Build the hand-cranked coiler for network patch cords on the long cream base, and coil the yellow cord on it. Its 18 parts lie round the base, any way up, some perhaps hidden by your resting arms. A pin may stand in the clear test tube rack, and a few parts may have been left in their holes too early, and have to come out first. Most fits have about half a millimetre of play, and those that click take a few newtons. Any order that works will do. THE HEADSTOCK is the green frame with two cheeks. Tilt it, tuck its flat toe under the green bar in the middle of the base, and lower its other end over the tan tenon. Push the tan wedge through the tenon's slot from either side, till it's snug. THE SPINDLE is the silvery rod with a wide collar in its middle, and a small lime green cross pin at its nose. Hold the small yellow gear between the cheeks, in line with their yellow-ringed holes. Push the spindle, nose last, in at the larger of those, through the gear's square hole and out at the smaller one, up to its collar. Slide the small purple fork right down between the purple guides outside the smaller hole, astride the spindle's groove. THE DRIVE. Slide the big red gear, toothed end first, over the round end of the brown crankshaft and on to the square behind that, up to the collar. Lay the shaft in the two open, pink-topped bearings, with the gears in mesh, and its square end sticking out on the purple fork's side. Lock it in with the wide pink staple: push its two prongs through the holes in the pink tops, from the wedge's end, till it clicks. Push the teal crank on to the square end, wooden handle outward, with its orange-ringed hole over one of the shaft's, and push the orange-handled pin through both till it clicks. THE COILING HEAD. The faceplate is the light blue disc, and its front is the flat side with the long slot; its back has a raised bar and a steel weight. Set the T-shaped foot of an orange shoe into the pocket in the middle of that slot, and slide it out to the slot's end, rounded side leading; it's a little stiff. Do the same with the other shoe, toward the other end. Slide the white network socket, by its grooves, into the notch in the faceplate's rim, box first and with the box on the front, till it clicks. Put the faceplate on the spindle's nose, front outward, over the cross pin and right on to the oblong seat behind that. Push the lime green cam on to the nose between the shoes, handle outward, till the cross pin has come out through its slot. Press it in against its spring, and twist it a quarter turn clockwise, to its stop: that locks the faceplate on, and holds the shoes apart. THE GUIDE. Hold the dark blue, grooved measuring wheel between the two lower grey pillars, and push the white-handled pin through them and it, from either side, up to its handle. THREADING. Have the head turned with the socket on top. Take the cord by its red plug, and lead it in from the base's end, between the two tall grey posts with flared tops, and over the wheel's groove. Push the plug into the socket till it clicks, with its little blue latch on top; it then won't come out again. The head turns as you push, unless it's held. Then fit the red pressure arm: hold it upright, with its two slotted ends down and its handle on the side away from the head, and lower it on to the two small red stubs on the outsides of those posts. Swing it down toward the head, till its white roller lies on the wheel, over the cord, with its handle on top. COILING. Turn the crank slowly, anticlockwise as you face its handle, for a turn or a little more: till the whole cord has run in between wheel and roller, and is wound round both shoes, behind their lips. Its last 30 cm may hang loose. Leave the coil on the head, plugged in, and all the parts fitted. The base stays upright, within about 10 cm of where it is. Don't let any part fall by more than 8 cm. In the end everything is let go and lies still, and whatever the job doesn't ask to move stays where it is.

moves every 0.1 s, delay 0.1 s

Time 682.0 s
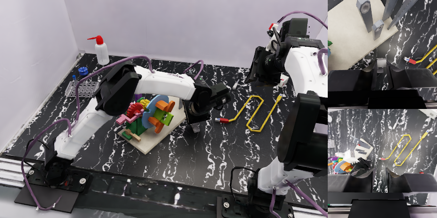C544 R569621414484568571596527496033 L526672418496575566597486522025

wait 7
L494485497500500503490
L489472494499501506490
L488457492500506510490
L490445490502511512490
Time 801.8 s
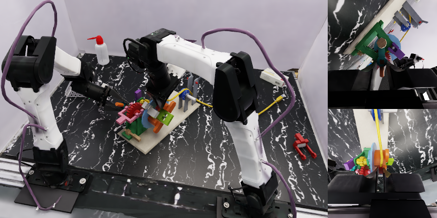C544 R495641406522592533575506434014 L463654416589545493541428556028

R508493511 L500502504506500502490
R508493511 L500502504506500503490
R507493510503501499490 L500502504506501503490
R507493509503501498490 L500502504506501503490
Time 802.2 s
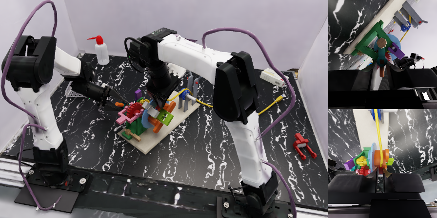C544 R496641407521593532575506435014 L463654416589545493541427556028

R506494509504502498490 L500502504506500503490
R505496508504502497490 L500502504506500503490
R503497506503501498490 L500502504506500503490
R503499506503501498490 L500502504506501503490
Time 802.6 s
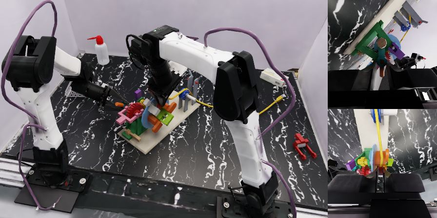C544 R496640408521592533575506434014 L463654416589545493541427556028

R503500504502501498490 L500502504506501502490
R502500504 L500502504506500503490
R501500503 L500502504506500503490
R501501503 L500502504506500503490
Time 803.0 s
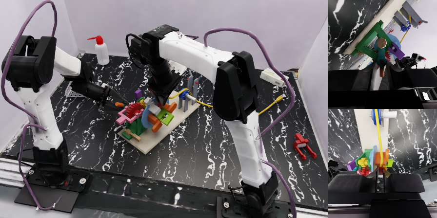C544 R497639408522592533575506434014 L463654416589545493541427555028

R500501502 L500502504506500503490
R500502502 L500502504506501503490
R500502501 L500502504506501502490
L500502504506500503490
L500502504506500503490
L500502504506500503490
L500502504506500503490
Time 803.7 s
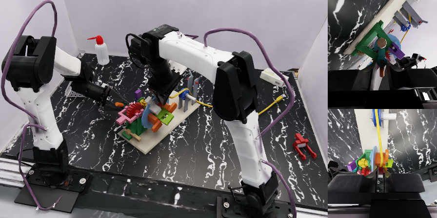C544 R497639409523591534575505434014 L463654416589545493541427555028

L500502504506501503490
L500502504506501503490
L500502504506500503490
R500501500500500500514 L500502504506500502490
R500500500500500500508 L500502504506500503490
R501500499500500500507 L500502504506500503490
L500502504506500503490
L500502504506501503490
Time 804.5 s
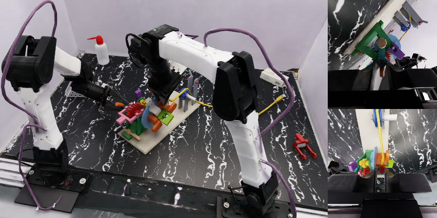C544 R497639409523591535575506434021 L463654416589545493541427555028

R501500498 L500502504506501503490
R501500498 L500502504506500503490
R501500498 L500502504506500503490
R500500498 L500502504506500503490
R500500498 L500502504506501503490
R500499498 L500502504506501503490
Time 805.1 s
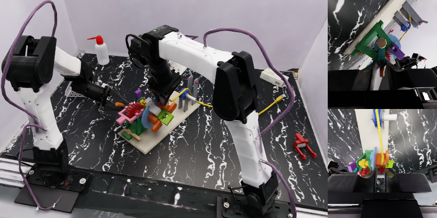C544 R497639409523591535575506434021 L463654416589545493541427555028

L500502504506500502490
L500502504506500502490
R500498499 L500502504506500503490
R499498499 L500502504506500503490
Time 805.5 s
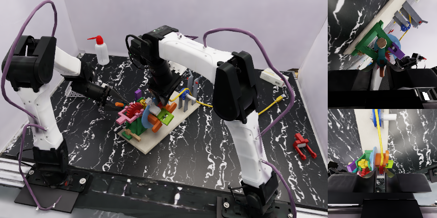C544 R497640409523591534575505434021 L463654416589545493541427555028

R498499498496499503500 L500502504506500503490
R498501496493499505500 L500502504506500503490
R497502496491499507500 L500502504506501503490
R498502496490499507500 L500502504506501502490
R500502499491499506500 L500502504506500503490
R501502500491498505500 L500502504506500503490
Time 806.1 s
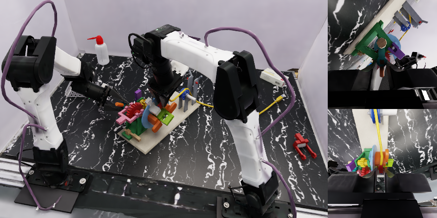C544 R497640408519594528574505433021 L463654416589545493541427555028

R499501500493498504500 L500502504506500503490
R498501500495497503500 L500502504506500502490
R497502499496497501500 L500502504506501502490
R497502498497497501500 L500502504506501503490
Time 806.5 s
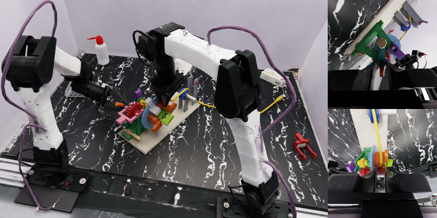C544 R498640409516595525574505433021 L463654416589545493541427555028

R497502499497498501500 L500502504506500503490
R497502499497498501500 L500502504506500503490
R498501500497498500500 L500502504506500503490
R499501500 L500502504506500503490
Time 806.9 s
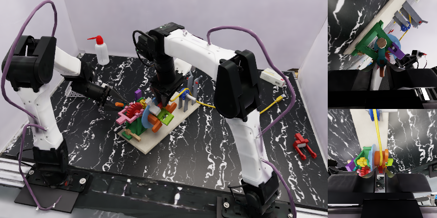C544 R497641408515596523575505434021 L463654416589545493541427555028

L500502504506501503490
L500502504506501503490
L500502504506500503490
L500502504506500503490
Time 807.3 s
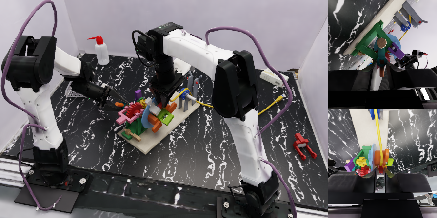C544 R497641408515596522575503434021 L463654416589545493541427555028

L500502504506500503490
L500502504506500502490
R500499501501501501479 L500502504506501503490
R500499501501500500479 L500502504506501503490
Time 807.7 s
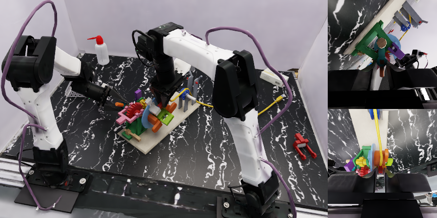C544 R497641408515596522575503434014 L463654416589545493541427555028

R500499501501500500487 L500502504506500503490
R500499501501500500487 L500502504506500503490
R500499501501500500487 L500502504506500503490
L500502504506500503490
L500502504506500503490
L500502504506501503490
L500502504506501503490
L500502504506500503490
L500502504506500503490
L500502504506500503490
L500502504506500503490
L500502504506500503490
L500502504506501503490
L500502504506501503490
L500502504506500503490
L500502504506500503490
R501498501504501496490 L500501505508500501490
R502497501508501493490 L500501506510501500490
R502496501510501491490 L500501506511500499490
R502495501512501489490 L499501507511500498490
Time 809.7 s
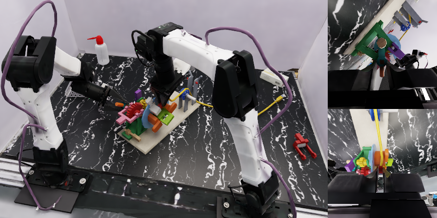C544 R497641408517595525576503435013 L463654416589544494540427555028

R501496499509502491490 L499501507512500498490
R501497498507502494490 L500500507512500499490
R500499497504502497490 L500500507512500499490
R499500496501501499490 L500500507512500499490
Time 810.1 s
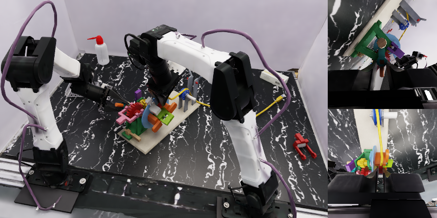C544 R497640408524591533576503435013 L463654416591541495537423552028

R498501494 L500500507512500498490
R497502493 L500500507513500498490
R496502492499501501490 L500500507513500498490
R495503491498501501490 L499500507513500499490
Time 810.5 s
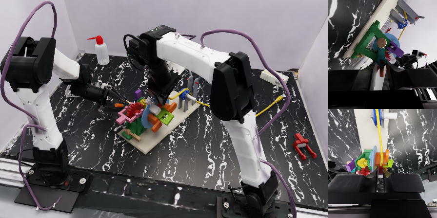C544 R497640408525591533576503435013 L463654416593538497534420549028

R494503490497500502490 L500500507512500499490
R493504488496500502490 L500500507513500499490
R492505487496500502490 L500500507513500499490
R490506486495500503490 L500500507513500499490
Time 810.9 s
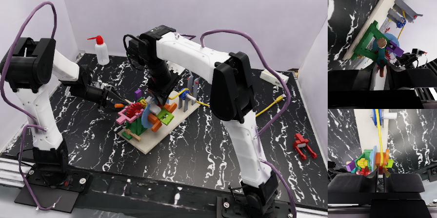C544 R497640408525591534576503435013 L463654416593535498532418547028

R489506484495499503490 L500500507513499499490
R489507483494499503490 L499500506512499499490
R489507483494499503490 L499501506511499500490
R489507483494499503490 L499501505509500501490
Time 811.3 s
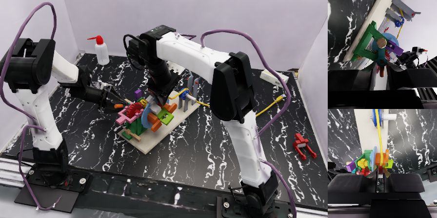C544 R497640409525591534576503435013 L463654416594533500529415544028

R489507483494499503490 L499501505508500502490
R488507483494499503490 L499501505508500502490
R488507483494499503490 L499501505508500502490
R489507484494499503490 L499501505508500502490
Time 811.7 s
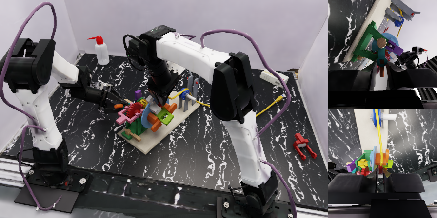C544 R497640409525590534575504435013 L463654416595532500529415543028

R490507485494498503490 L499501505508500502490
R490507486494498503490 L499501505508500502490
R490507486493497503490 L499501505508500502490
R490507486493497502490 L499501505508500502490
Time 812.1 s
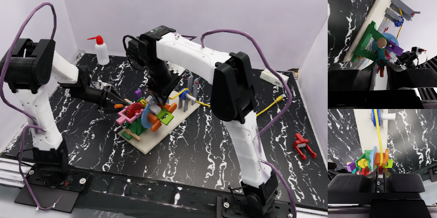C544 R497640408525590535575504434014 L463654416595532500529415543028

R491507487493497502490 L499501505508500502490
R491507487493497502490 L499501505508500502490
R491507487493497502490 L499501505508500502490
R491507487493497502490 L499501505508500502490
R491507487493497502490 L499501505508500502490
R491507487493497502490 L499501505508500502490
R491507487493497502490 L499501505508500502490
R491507487493497502490 L499501505508500502490
R490507486491497505490 L499501505508500502490
R489508485488497507490 L499501505508500502490
R489508485486496508490 L499501505508500502490
R489508486484495510490 L499501505508500502490
R490508487485496510490 L499501505508500502490
R491507489486498510490 L499501505508500502490
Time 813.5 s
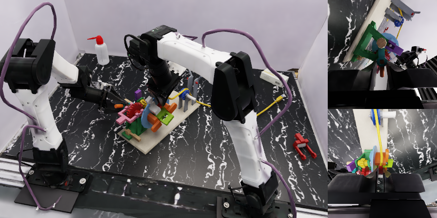C544 R497640408523592532574504433014 L463654416595532500529415543028

R492506489491499506490 L499501505508500502490
R493505489496500502490 L499501505508500502490
R491505487497497499490 L499501505508500502490
R490505486498495498490 L499501505508500502490
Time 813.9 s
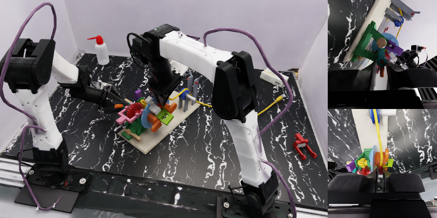C544 R497640408522593530573505432014 L463654416595532500529415543028

R489506486494493501490 L499501505508500502490
R489507486489493505490 L499501505508500502490
R490507487487496507490 L499501505508500502490
R492507488487498509490 L499501505508500502490
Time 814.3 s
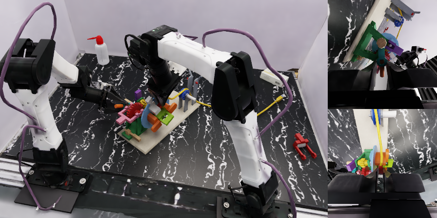C544 R497640408523592532575505434014 L463654416595532500529415543028

R492507488489498507490 L499501505508500502490
R491506488492497503490 L499501505508499502490
R490506487493497502490 L499501505508500502490
R490506487493496502490 L499501505508500502490
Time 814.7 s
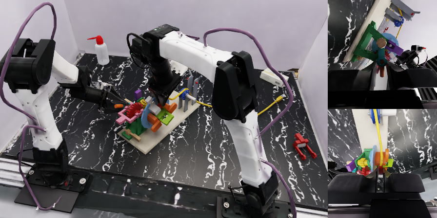C544 R497640408521593530574505433014 L463654416595532500529414543028

R490506487493496502490 L499501505507500502490
R490506487493496502490 L499501505507500502490
R490506487493496502490 L499501505507500502490
R490506487493496502490 L499501505507500502490
R490506487493496502490 L499501505507500502490
R490506487493496502490 L499501505507500502490
R490506487493497502490 L499501505507500502490
R490506487493496502490 L499501505507500502490
R490506487493496502490 L499501505507500502490
R490506487493496502490 L499501505507500502490
R490506487493496502490 L499501505507500502490
R490506487493496502490 L499501505507500502490
R490506487493497502490 L499501505507500502490
R492505488497497499490 L499501506507499502490
R494504490500498496490 L498501506507499502490
R493504489501498495490 L498501506507499502490
R493505489501498495490 L498501506507499502490
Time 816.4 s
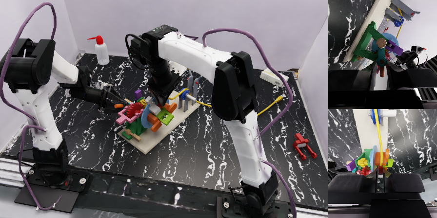C544 R496640408524591534575505434014 L463654416595532500529414543028

R492506488499498497490 L498502505507499503490
R492506488496498499490 L498502504506499503490
R495506491496499500490 L498503503503499505490
R497505494496499500490 L498504501500500507490
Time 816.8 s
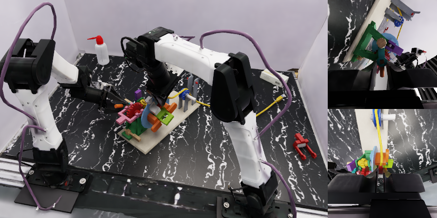C544 R496639408527589537575505434014 L463654416595532500529414543028

R498504495497499500490 L498504501497500510490
R499503497498500500490 L498504501495500512490
R501502499499500499490 L498504501493500513490
R503501501 L497505501493500513490
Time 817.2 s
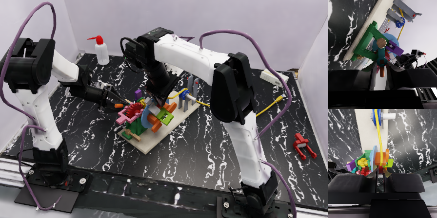C544 R496640407527589537575505434014 L463654416593537499533418547028

R506499504500501498490 L497504501493500513490
R508498506502501498490 L497504501492500512490
R509497509503502497490 L497504501493500512490
R511496510503502497490 L498504502493500511490
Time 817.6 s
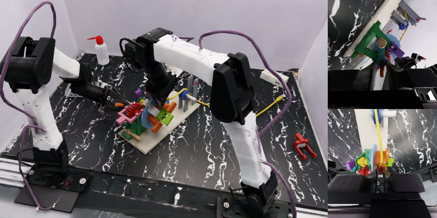C544 R495640407526589536575504434014 L463654416590543496538423552028

R511494512505502497490 L498503503495500510490
R513493514505503496490 L498503503496500509490
R513493514506503496490 L498502504498500507490
R514492515506503496490 L498502504499500506490
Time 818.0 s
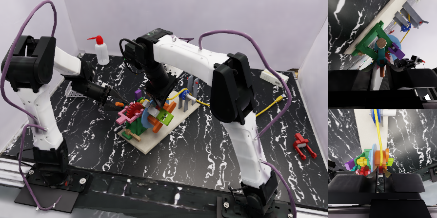C544 R495640406526590536575504434014 L463654416588547493542428555028

R514492515506503496490 L499502504500500505490
R514492515506503496490 L498502504500500505490
R514492515506503496490 L498502504501500505490
R514492515506503496490 L498502504501500504490
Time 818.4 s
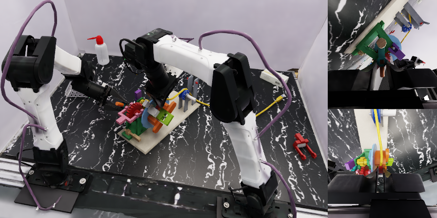C544 R495640406526589536575504434014 L463654416587548492544430556028

R513492514506503496490 L499502504501500503490
R511493512505502497490 L499502504
R509493510504502498490 L499502504
R508494509504502498490 L499501504
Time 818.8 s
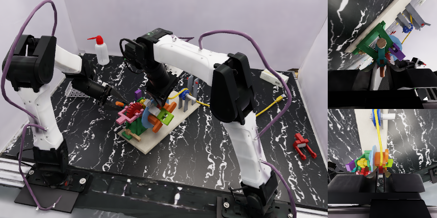C544 R496640408528588538575504434014 L463654416586550491545431557028

R506495507503501498490 L499501504
R504497505 L499501504
R503498504 L500501503
R503498503 L500501503
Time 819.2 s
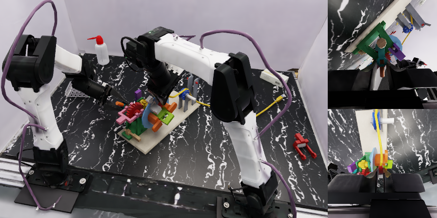C544 R497639409529588539574505433014 L463654416586550491546431557028

R503498503 L500501503
R502498503 L499501504
R502498503 L499501504
R502499503 L500501503
R502499502 L500501503
R502499502 L500501503
R502499502 L500501503
R502499502 L500501503
R501500502 L500501503
R501499502 L500501503
L500501502
L500501502
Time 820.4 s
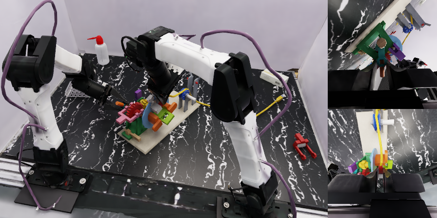C544 R498638409529587539574505433014 L463654416586550491546431557028

L500501503
L500501502
L500501502
L500501502
R502500503 L500501502501500501490
R504500504 L500502501499500503490
R505499505 L499502501498500503490
R506498507 L499502501498500504490
R507498508501501500490 L499502502497499504490
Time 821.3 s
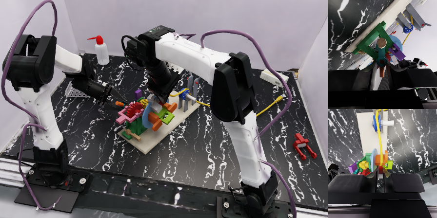C544 R498638410529587539575505434013 L463654416586551491546432557028

R508497509 L499501501497499504490
R508497508 L499502501497499504490
R507497508 L499502500496499504490
R507497507 L499502499496499503490
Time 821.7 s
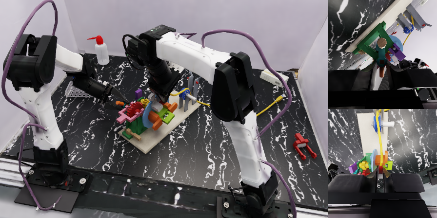C544 R499638411529587540575505434013 L463654416585552491548432556028

R506497506 L498502499496499503490
R506497506 L498502498496499502490
R506497506 L498502498496499502490
R506497506 L498502498496499502490
R506497505 L498502498496499502490
R505497505 L498502498496499502490
R506497505 L498502498496499502490
R506497505 L498502498496499502490
R505498505 L498502498496499502490
R505497505 L498502497496499502490
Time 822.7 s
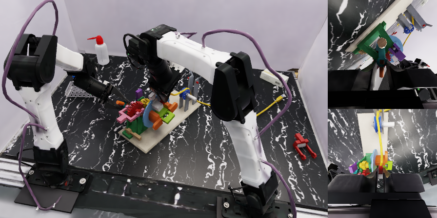C544 R499638411529587539575505434013 L464654417585552490548433556028

R505497505 L498502497496499502490
R505497505 L498502497496499502490
R505497505 L498502497496499502490
R505497505 L498502497496499502490
R503499502498501503490 L498502497496499502490
R501501500495500505490 L498502498496499502490
R498503498492499507490 L498502497497499502490
R496504496490498508490 L498502498497499502490
R496503496492498507490 L498502498497499502490
R497502497495499504490 L498502498497499502490
